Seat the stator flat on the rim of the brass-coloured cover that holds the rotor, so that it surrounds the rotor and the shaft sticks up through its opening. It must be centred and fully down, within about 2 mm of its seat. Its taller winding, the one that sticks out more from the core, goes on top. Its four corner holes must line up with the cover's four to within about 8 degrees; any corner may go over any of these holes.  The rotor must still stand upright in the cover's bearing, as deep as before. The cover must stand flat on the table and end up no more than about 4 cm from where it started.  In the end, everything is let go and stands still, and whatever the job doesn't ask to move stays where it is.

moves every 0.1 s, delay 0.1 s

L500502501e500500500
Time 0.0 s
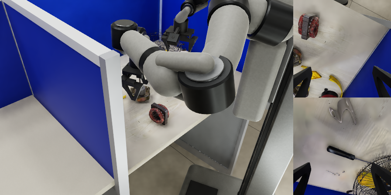C537 R533637505500600500408501538089e603550535 L495627422499600500462499408089e526564344

R501501498 L503507503e499502501
R501501498 L503513506501501501500e499504502
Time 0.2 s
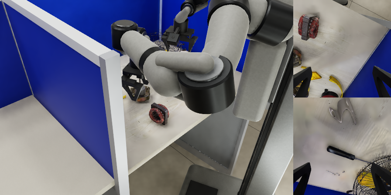C537 R533637505500600500408501538089e603550535 L496629423500600499461499408089e525564344

R501501498 L505518510502502503500e498506504
L507522513502504503500e497507505
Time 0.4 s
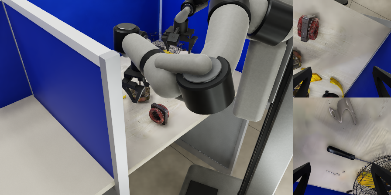C537 R533637505500600500408501538089e603550535 L496633424498600500461499408089e525565345

L511524516502505503500e496507507
L512523520503506505500e495507508
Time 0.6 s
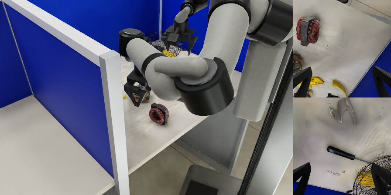C537 R533637505500600500408501538089e603550535 L499638427496600501457499410089e525567346

L513523520503508506500e496506509
L517522522504510505500e496506509
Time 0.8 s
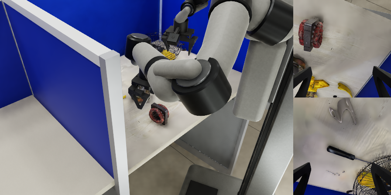C537 R533637505500600500408501538089e603550535 L502644430492600502452498412089e524568348

L518519522505510505500e496505509
L518515520505510506500e497504508
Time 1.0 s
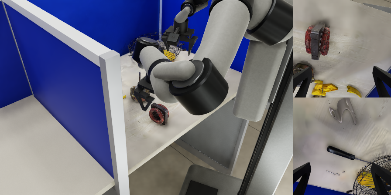C537 R533637505500600500408501538089e603550535 L506649434489599506446499416089e523569350

L519512518505510505500e497503507
L517509516504510504500e497502507
